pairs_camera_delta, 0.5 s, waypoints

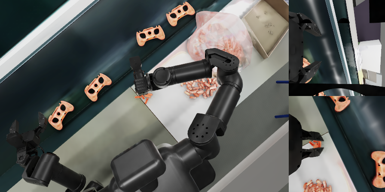R 0 -33 1328, 2 12 99, 97 -25 1, 30. L -548 88 1236, -28 -72 63, 94 -33 4, 108. Camera 1350, 0 -5 -100

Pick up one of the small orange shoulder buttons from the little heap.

R: position x=-7 y=+8 z=-16 rotation rx=+9.7 ry=-5.1 rz=-16.7 grip=-6
